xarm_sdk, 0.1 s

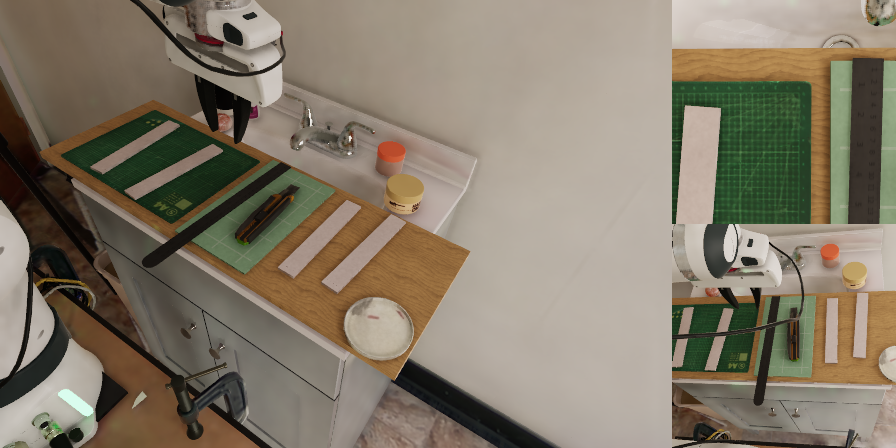R 405 33 141, 1 5 -100, -3 -100 -5, 47. Camera -36 -420 533, 63 34 -70, 53 -85 7
arm.set_servo_cartesian([405.2, 32.9, 140.9, -177.3, -0.5, -2.0])
arm.set_gripper_position(487)

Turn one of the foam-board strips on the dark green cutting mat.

arm.set_servo_cartesian([392.3, 96.2, 106.1, -178.6, -0.4, -4.0])
arm.set_gripper_position(474)
